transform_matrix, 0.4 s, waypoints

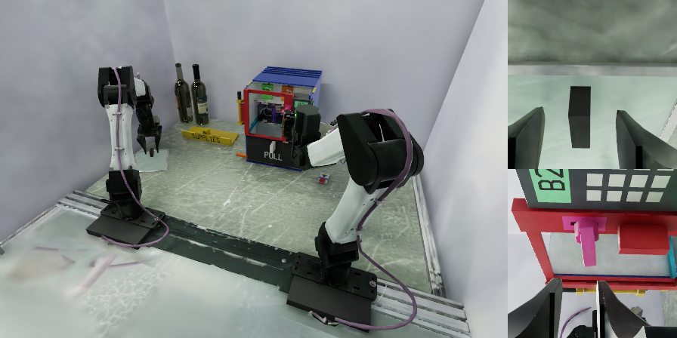R 356 -83 259, 96 27 0, 1 -2 -100, 19. L 343 499 22, -1 0 -100, 52 -85 0, 44. Camera -447 -266 627, 77 29 -58, 35 -94 0
right matrix: 0.269 0.007 0.963 0.356 -0.963 -0.020 0.269 -0.083 0.021 -1.000 0.001 0.259; gripper: 0.019
left matrix: 0.852 0.523 -0.007 0.343 0.523 -0.852 -0.002 0.499 -0.007 -0.002 -1.000 0.022; gripper: 0.044

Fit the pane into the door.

right gripper: 0.017
left matrix: 0.852 0.524 -0.004 0.343 0.524 -0.852 0.000 0.499 -0.004 -0.002 -1.000 0.021; gripper: 0.040
